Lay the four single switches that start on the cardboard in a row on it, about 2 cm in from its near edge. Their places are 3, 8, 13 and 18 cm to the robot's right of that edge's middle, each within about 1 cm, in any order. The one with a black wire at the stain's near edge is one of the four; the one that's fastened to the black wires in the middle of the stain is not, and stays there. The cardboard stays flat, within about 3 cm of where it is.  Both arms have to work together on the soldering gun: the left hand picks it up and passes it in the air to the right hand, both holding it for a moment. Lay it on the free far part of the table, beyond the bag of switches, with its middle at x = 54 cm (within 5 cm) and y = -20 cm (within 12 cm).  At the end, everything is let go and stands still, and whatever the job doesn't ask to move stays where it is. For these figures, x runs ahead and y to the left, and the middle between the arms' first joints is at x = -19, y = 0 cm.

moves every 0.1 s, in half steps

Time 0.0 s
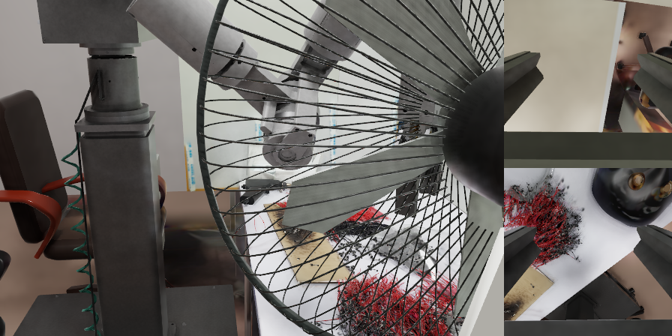C517 R552558385501600498440499420075e515527417 L517556626493600502402493483073e482515663

R505502509500494500500e497502503
R516508534502480499500e491506508
R527514569503462497500e482510516
R530520603506444498500e474512522
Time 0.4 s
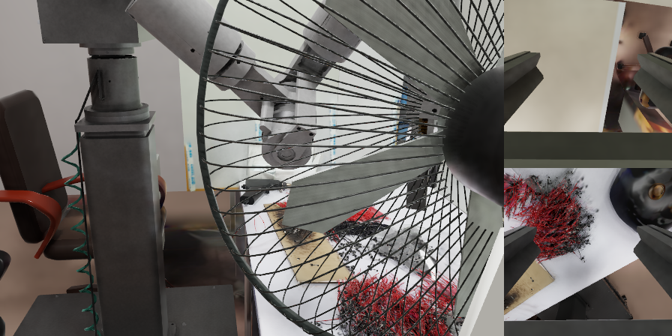C517 R557559396503600500458501409075e513528419 L517556626493600502402493483073e482515663

R522526634509434498500e468516524
R507532659510428499500e462518527
R485536673513426502500e459516529
R462534674517428504500e461514528
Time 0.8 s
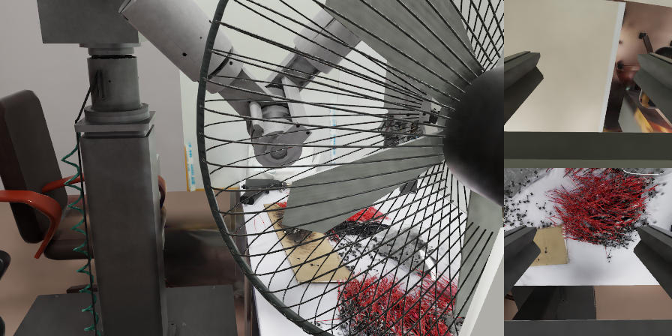C517 R557565430502600509509509401075e505531424 L517556626493600502402493483073e482515663

R445530657516436507500e464512523
R437526633515446508500e469510519
R441520600512458508500e475508514
R461512556508476506500e485506507
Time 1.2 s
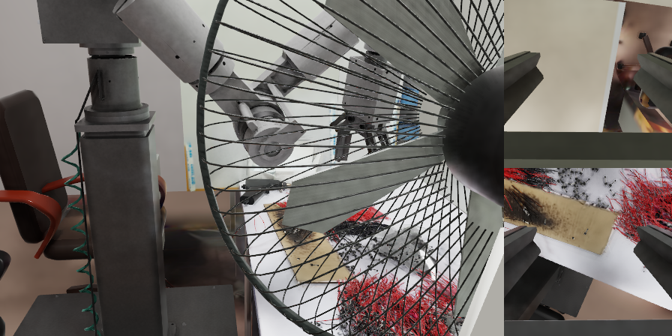C517 R546569455492598518543519412075e500533428 L517556626493600502402493483073e482515663

R484506521503492503500e493502504
R495504504
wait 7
R500502500e497502497
R504512499497504497500e497508490
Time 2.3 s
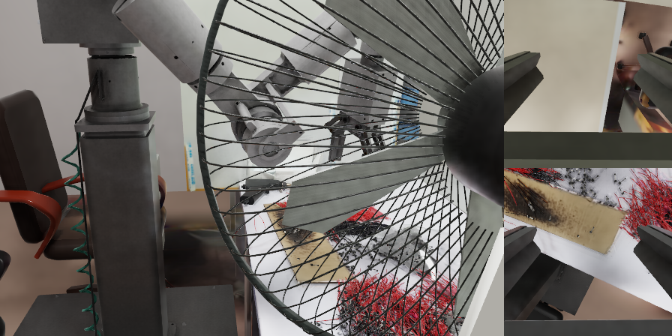C517 R545570457491598518545520413075e499534428 L517556626493600502402493483073e482515663

R508524501493508495500e493514482
R510536502490510495500e492518475
R508548503489514493500e488524468
R504558507491516492500e486526462
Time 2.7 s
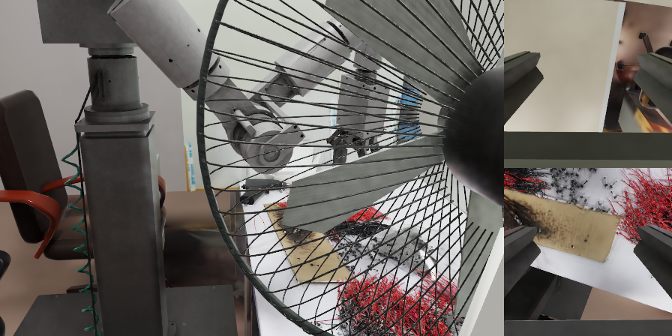C517 R546579459497599512536512408075e497538422 L517556626493600502402493483073e482515663

R497568505489516493500e484530456
R488576505490518495500e483528452
R478582505492518497500e480528449
R469586503493518498500e480526449
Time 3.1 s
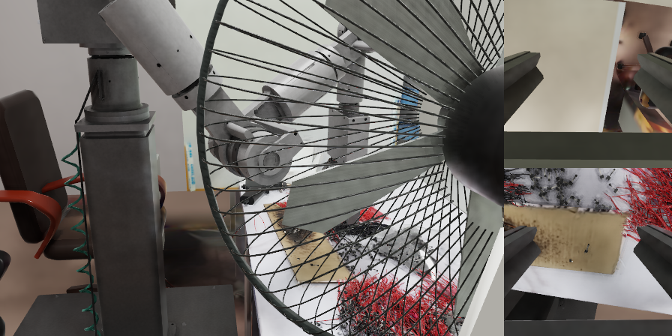C517 R543595460502600506522505403075e493544413 L517556626493600502402493483073e482515663

R460586500493518501500e481524450
R455582496493516501500e481520453
R454572495496514501500e481518459
R457564492497514503500e485514463
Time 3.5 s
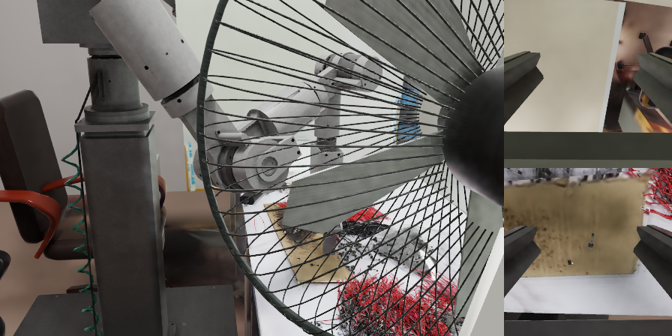C517 R534611460502600502509501400075e489548404 L517556626493600502402493483073e482515663

R467548492497510503500e491508474
R479528494e494504484
R492510497e498502494
hold
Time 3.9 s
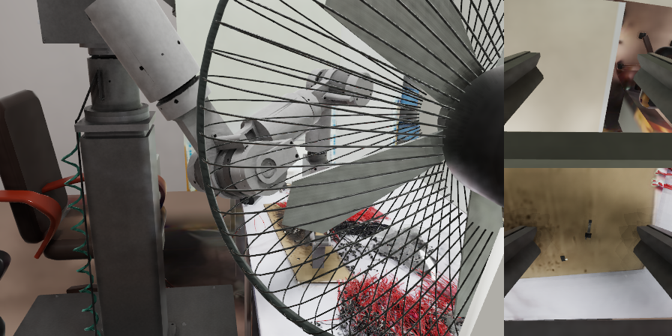C517 R530616459501600500507500400075e488549400 L517556626493600502402493483073e482515663

hold
hold
hold
R500502500500502500460
R502504499498502501460
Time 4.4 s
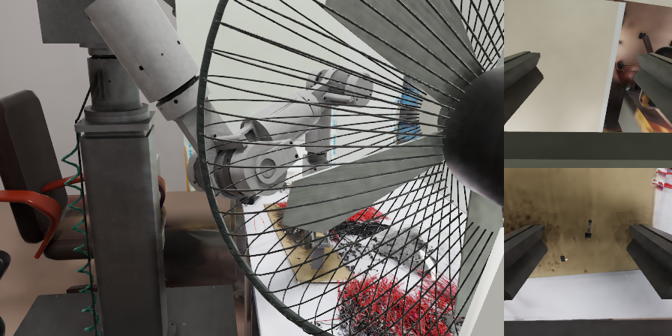C517 R530617459500600500506500400056e488549400 L517556626493600502402493483073e482515663

R504504499500500500463
R504504499500500500483
R504502499
R504502499
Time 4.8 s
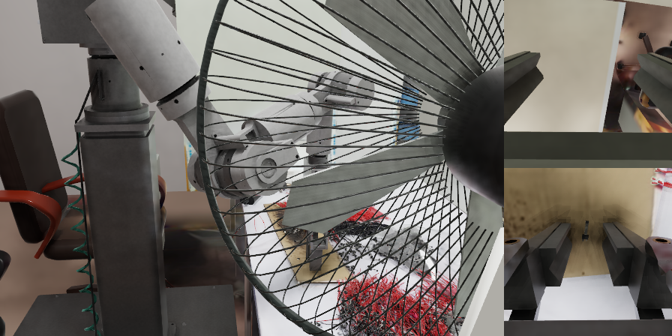C517 R531618458500600500506500400027e488549400 L517556626493600502402493483073e482515663

R504504499
R502504499
R500504500
R500504500
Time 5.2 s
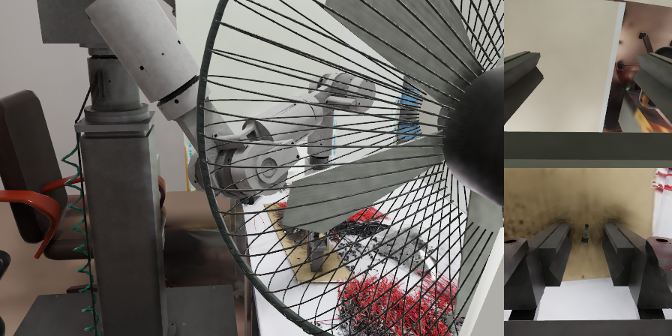C517 R531618458500600500505500400027e488549400 L517556626493600502402493483073e482515663

R500504500
R500504500
R500506500
R500506500
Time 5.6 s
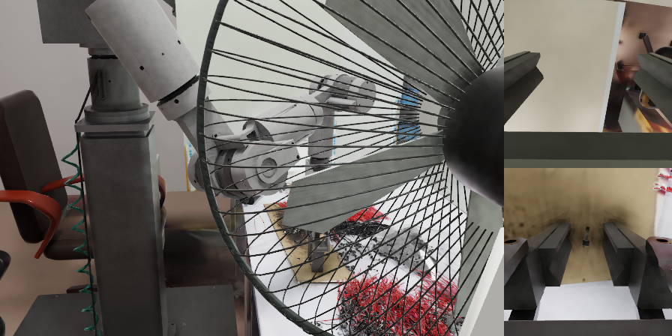C517 R532619458500600500505500400027e488549400 L517556626493600502402493483073e482515663

R502504499
R500500500
R500500500
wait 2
R500500500
R500496500
R500498500500500500478
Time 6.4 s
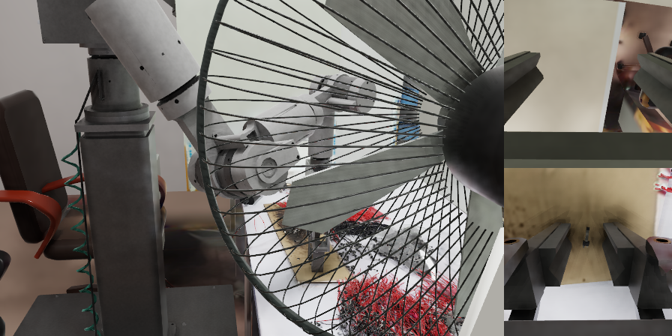C517 R532619459500600500505500400024e488549400 L517556626493600502402493483073e482515663

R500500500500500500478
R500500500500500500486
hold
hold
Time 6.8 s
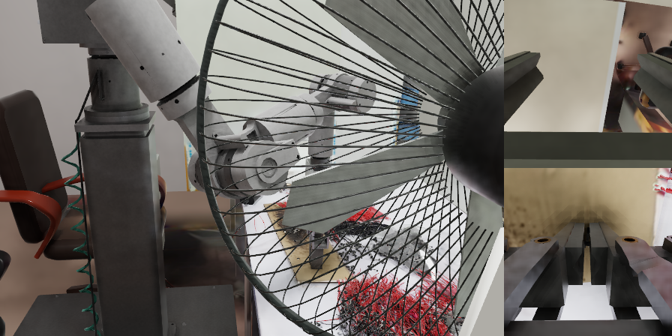C517 R532619459500600500505500400004e488549400 L517556626493600502402493483073e482515663

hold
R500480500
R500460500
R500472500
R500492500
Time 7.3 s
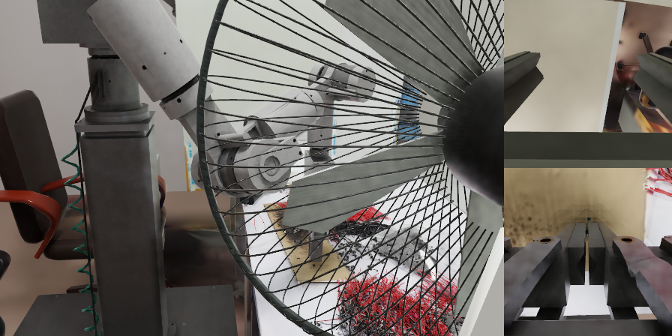C517 R531614458501600500506500400002e489548401 L517556626493600502402493483073e482515663

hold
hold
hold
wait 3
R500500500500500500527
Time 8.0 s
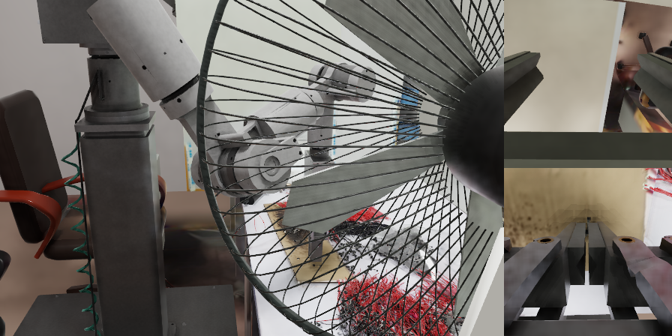C517 R531614458501600500506500400005e489548401 L517556626493600502402493483073e482515663

R500500500500500500527
R500500500500500500520
hold
hold
